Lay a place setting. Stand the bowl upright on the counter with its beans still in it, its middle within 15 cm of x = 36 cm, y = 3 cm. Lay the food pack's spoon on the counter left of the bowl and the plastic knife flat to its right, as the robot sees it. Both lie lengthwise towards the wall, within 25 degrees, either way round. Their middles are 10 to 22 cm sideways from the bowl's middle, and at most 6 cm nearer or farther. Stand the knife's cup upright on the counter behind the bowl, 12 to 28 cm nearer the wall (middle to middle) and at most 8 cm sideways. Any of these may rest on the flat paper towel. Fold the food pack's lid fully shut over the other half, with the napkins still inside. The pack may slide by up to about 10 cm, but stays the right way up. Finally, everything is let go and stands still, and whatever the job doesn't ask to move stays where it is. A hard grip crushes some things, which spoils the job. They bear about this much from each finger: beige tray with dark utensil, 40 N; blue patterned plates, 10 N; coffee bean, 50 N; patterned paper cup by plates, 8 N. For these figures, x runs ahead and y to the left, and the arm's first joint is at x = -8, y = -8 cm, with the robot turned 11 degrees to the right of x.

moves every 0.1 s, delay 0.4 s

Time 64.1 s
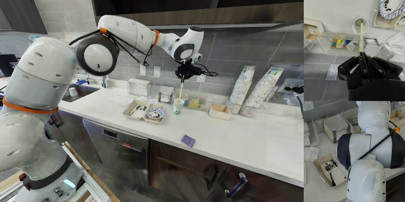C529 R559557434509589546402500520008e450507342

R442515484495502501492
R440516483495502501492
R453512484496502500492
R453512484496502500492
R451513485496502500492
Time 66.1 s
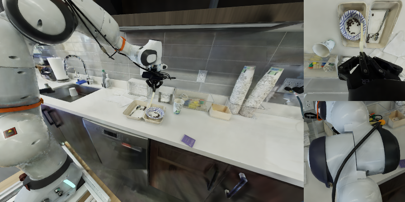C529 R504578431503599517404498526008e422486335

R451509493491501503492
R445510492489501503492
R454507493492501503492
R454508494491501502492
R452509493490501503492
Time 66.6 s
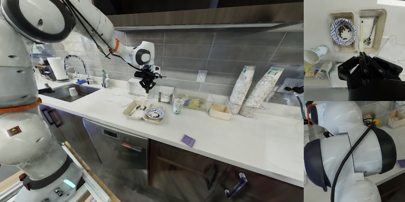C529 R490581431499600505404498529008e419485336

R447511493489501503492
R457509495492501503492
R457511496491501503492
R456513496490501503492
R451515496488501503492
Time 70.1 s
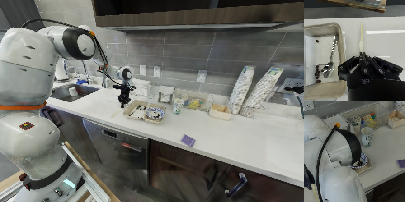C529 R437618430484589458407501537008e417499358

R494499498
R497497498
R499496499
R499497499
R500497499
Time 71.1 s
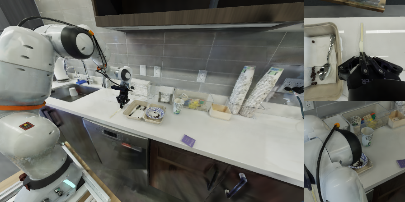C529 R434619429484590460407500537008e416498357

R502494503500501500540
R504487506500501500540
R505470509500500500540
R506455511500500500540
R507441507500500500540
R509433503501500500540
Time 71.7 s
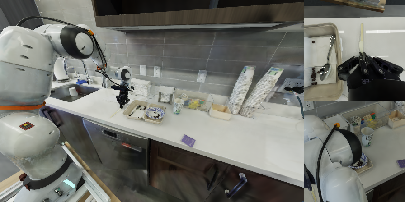C529 R434619429484590460407500537016e416497356

R524438495505500498540
R539446489510500497531
R548464483513499496522
R552480478514498495513
R551492477514497494500
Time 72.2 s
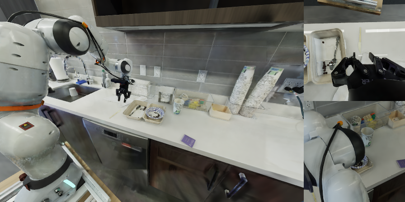C529 R437603432485591463407500538061e415493352

R534499482510496495500
R533499483510496495500
R535498485511496494500
R543497484513496493500
R535497485510496495500
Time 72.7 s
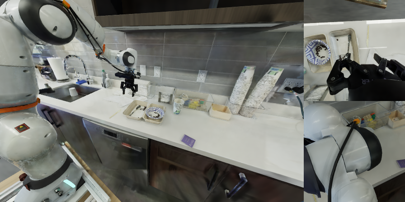C529 R454591429489597479408498540088e414486340

R536496483511496495500
R537496485512496495500
R541495485514496494500
R531496487511497496500
R532496487511497496500
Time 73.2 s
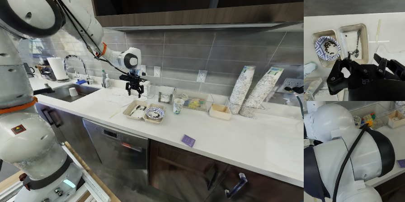C529 R467590424496600493408499539088e413482332

R534496489512496495500
R540496488514496494500
R532497490510496495500
R534498489510496495500
R536498491512496495500
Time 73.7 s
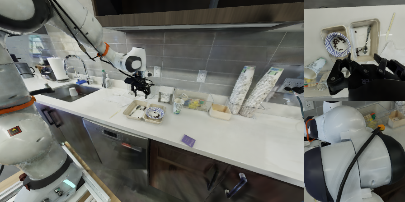C529 R481589420502600508408499539088e412480326

R542499491514496494500
R534500492510496495500
R536501491510496494500
R538502495511496494500
R544503496513496493500
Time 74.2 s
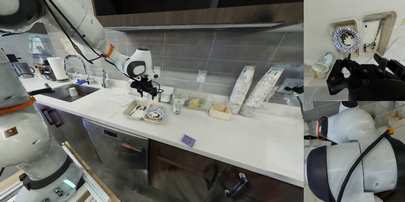C529 R495588416508597524408498538088e413480322

R537505496509496495500
R541508497509496494500
R544508499510496493500
R551508501512496493500
R543508503508496494500
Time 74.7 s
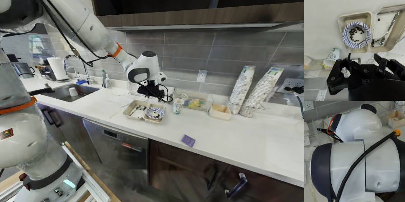C529 R508587412513591539407497538088e415480322

R546509505509496493500
R549509508510496493500
R554509509512496492500
R545509509509496493500
R544509509509496494500
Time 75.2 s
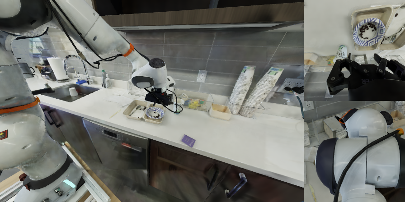C529 R521589407518584551407497537088e420482323

R540508512509495495500
R538507513510494495500
R536506512509495495500
R532506511507495495500
R528505512506495496500
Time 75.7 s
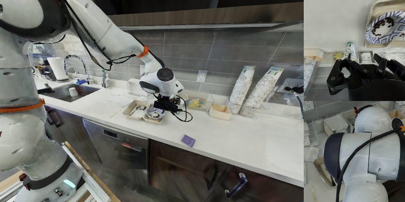C529 R535591405524575561408498538088e427485327

R523504513505495496500
R520503513505495496500
R519503512505495496500
R518504512505495497500
R518504511504495497500
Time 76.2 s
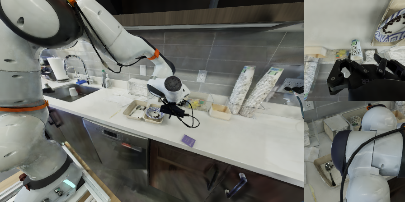C529 R544592405526569568407498537088e434488328

R516504511504496497500
R513503511503496497500
R510503512502496497500
R508502512502495497500
R507502512502495498500
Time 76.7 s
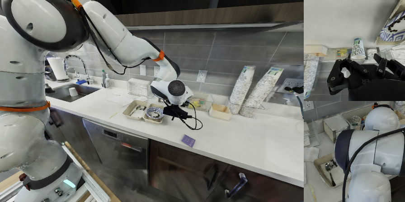C529 R548593405527566571407498537088e437490328

R507502511502496498500
R507502509501497498500
R506503506
R503502504
R501500502
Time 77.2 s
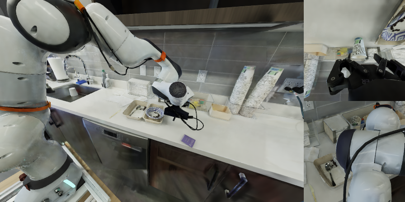C529 R549593406527564572407499535088e438491329

hold
R499498499
R498498499
R498499498
R498499498
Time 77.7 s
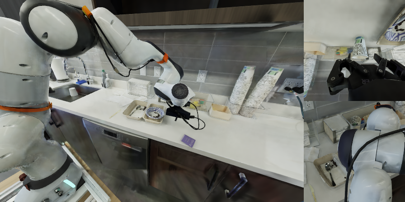C529 R551594408526563573406500533088e441493330

R498499498
R498499499
R498499499
R497499499
R497499499
R497499499
R497499499
R497499499
R498499499
R498499499
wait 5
R503507509
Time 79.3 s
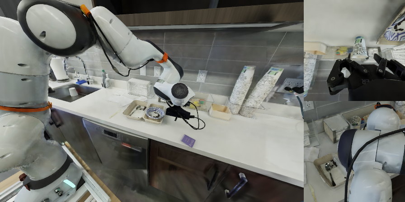C529 R551593408526563573406500533088e440493329

R505514517
R508521525
R513528530
R518530530
R522530528
R523526524
R521519517
R520516514
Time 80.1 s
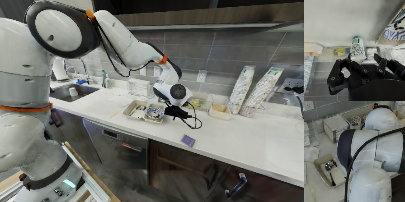C529 R549596413524563574405498532088e442494331

R518514513
R517513513
R516513512
R515513512
R515513512
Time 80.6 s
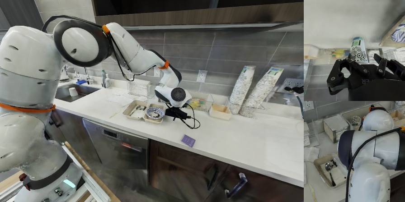C529 R552603419524563574405498532088e446500335

R515514512
R515513511
R514512508
R513510506
R512508505
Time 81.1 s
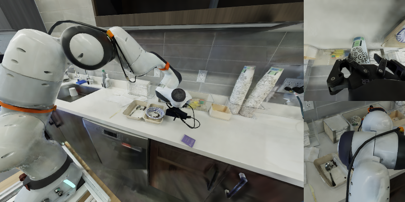C529 R553604422524563574405498532088e448502337

R512507505
R512507505
R510507504
R507506503
R504504502
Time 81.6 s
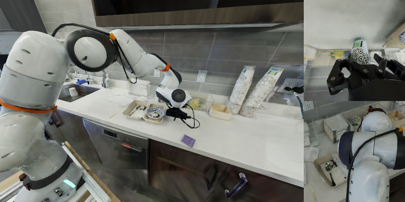C529 R554606423524563574405498532088e449503338

R502501501
hold
R499497499
R498497499
R498498498
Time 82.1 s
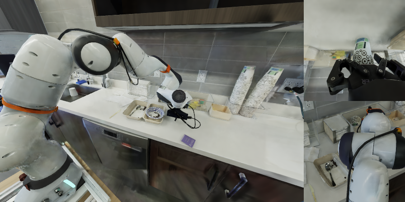C529 R556608424526563573406500534088e450506339

R498498498
R498498498
R498499498
R498499498
R498499498
R498499498
R498499498
R498499498
R498499498
R498499498
R498499499
R498499499
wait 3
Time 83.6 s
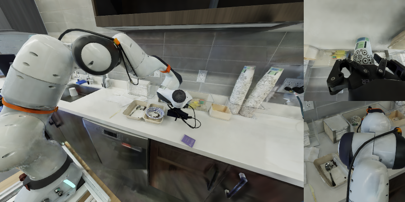C529 R557608424526563573406500534088e450506339

hold
hold
R500501501500500500490
R500501501500500500490
R500501501500500501493
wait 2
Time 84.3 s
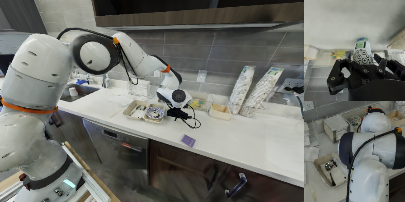C529 R556607424526563573406500534087e450505339

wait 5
R500495501
R500489501
R501483500
R501477500
R500469500
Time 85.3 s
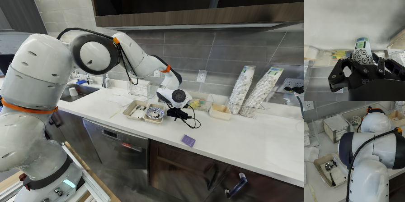C529 R556607424526563573406500534078e450505339

R500463499
R499453498
R498446497
R497448497
R495453496
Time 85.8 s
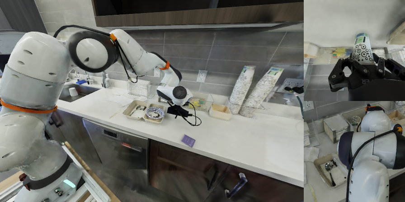C529 R557601425526563573406499534078e448503338

R494471496
R494486495
R495498495
R496503495
R497502496
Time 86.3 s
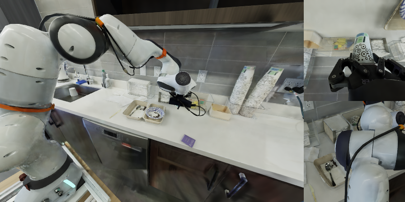C529 R558583425526562574406499534078e444498335

R498501497
R498499498
R498498499
R498498499
R499498499
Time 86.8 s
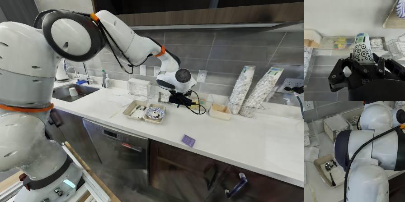C529 R557582424526563573406499534078e442496335

hold
hold
hold
hold
hold
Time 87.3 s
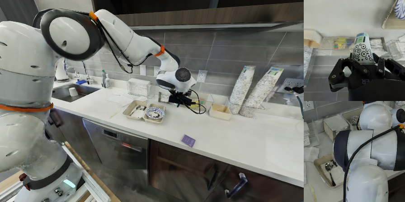C529 R556581424526564573406499534078e441496335

R489501504500498499500
R478501508500496499500
R465500513501494499500
R456498515501492499500
R454497515502492499500
R452496515502492498500
R452496514502492498500
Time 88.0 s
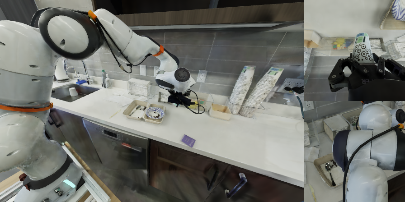C529 R554582425524564573405499532078e440495335

R451496514502492498500
R463496510502494498500
R463496511502494498500
R462497512502493498500
R457497514503492498500
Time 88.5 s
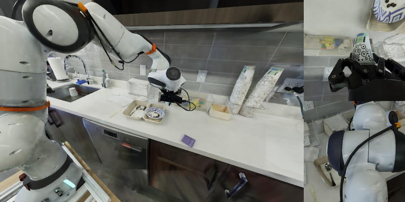C529 R537582431516564575403498523078e434491333

R466497512503494498500
R465496512503494498500
R463496512502494498500
R457496514502493498500
R466496512502495498500
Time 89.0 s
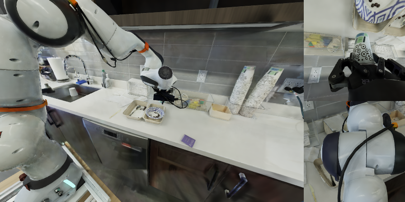C529 R522582435509564576401498514078e429487331

R464495513503494498500
R463496513503494498500
R459496515503493498500
R468496512502495498500
R466496513502494498500
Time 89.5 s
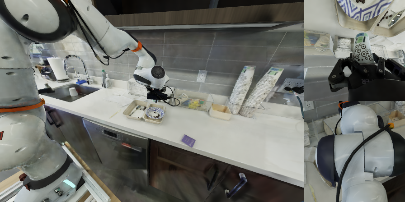C529 R508582439503564577400498506078e424485330

R464495513503494498500
R459496515503493498500
R468496512503495498500
R466496513503495498500
R464495514503494498500
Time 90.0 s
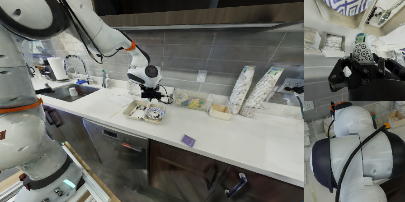C529 R495582444497564577400497498078e420483329

R459495516503493498500
R468495513502495498500
R467495513503495498500
R466495514503495498500
R460496516503494498500
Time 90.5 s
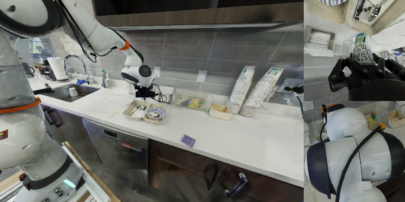C529 R481582448490563577401497490078e416482328

R469496513502495498500
R467496514502495498500
R466496514503495498500
R461496516503494498500
R470497513503495497500
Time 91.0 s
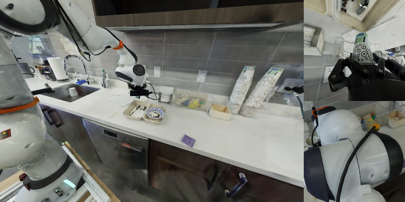C529 R466582452483563576402497481078e413481328

R468497514503495497500
R467496515503495497500
R462496517503495498500
R471496514502496498500
R469497515502496497500
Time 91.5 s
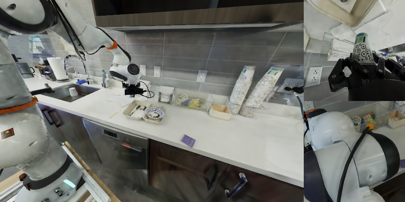C529 R452582457477562575404497473078e410481328

R468497516502496497500
R462497518502495497500
R471497515502497497500
R470499516503497498500
R469501518503496498500
